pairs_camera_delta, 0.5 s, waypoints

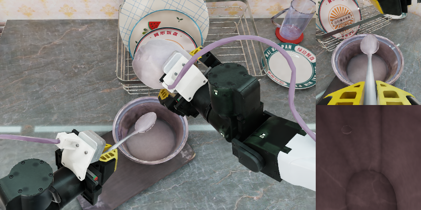R 46 -66 594, -45 -55 71, 64 -75 -18, 79. L -94 92 564, 60 -42 68, 78 50 -37, 9. Camera 707, 0 -52 -85

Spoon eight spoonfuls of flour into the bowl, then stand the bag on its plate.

R: position x=-1 y=-1 z=-1 rotation rx=+29.1 ry=+35.9 rz=-45.5 grip=-41 | L: position x=+1 y=+1 z=+0 rotation rx=+1.8 ry=-1.6 rz=+2.1 grip=-9
